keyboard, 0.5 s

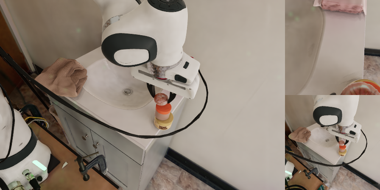R 98 407 409, 14 95 27, 89 0 -46, 50. Camera 534, 5 70 71, 100 -7 0

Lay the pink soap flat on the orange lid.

> d3 f11 s4 x11
